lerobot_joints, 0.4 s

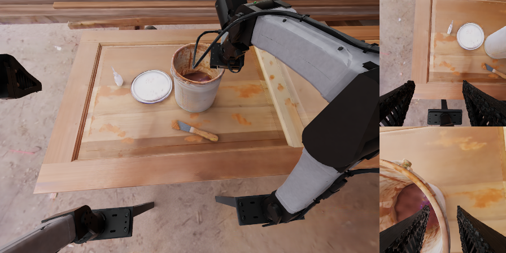R joints 17 114 102 -51 9 20, 474 -155 156, 45 -3 -89, -10 -99 -2, 47. L joints 12 76 98 -83 6 8, 277 313 313, 47 0 -88, 3 -100 2, 75. Camera 67 1 558, 40 -6 -92, -8 -100 3
{"right_j1.pos": 16.5, "right_j2.pos": 114.4, "right_j3.pos": 101.7, "right_j4.pos": -51.3, "right_j5.pos": 8.8, "right_j6.pos": 20.1, "right_grip.pos": 50, "left_j1.pos": 12.1, "left_j2.pos": 76.5, "left_j3.pos": 97.5, "left_j4.pos": -83.0, "left_j5.pos": 6.0, "left_j6.pos": 8.4, "left_grip.pos": 80}

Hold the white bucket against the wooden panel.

{"right_j1.pos": 17.0, "right_j2.pos": 108.2, "right_j3.pos": 100.0, "right_j4.pos": -54.6, "right_j5.pos": 8.7, "right_j6.pos": 19.5, "right_grip.pos": 53, "left_j1.pos": -2.7, "left_j2.pos": 67.6, "left_j3.pos": 73.1, "left_j4.pos": -45.6, "left_j5.pos": 5.4, "left_j6.pos": -26.2, "left_grip.pos": 36}
